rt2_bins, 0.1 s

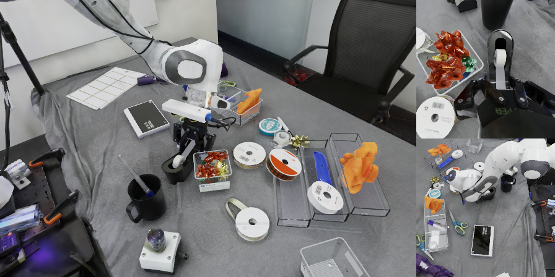R 528 -175 23, -44 -19 -88, -40 92 0, 59. Camera 269 -716 624, 39 64 -66, 82 -58 -7

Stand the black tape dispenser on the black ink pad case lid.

0 128 128 128 128 128 128 82
